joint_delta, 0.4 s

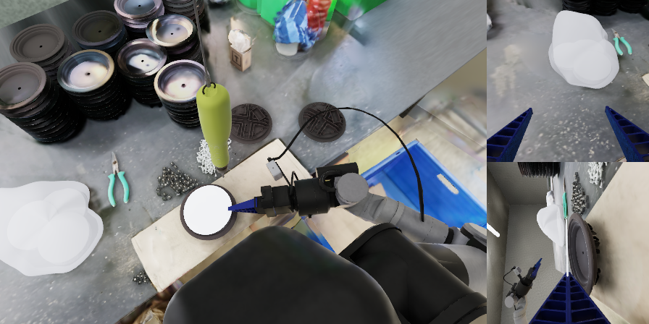R joints 24 -48 0 -131 -119 37 -82, 284 -113 63, 57 80 -19, -10 -16 -98, 2. L joints 46 67 58 -123 109 50 118, 343 416 157, 76 -31 -57, -38 -93 0, 103. Camera 120 -27 746, 33 -25 -91, -60 -80 0

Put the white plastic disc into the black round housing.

R520507481507480523478515
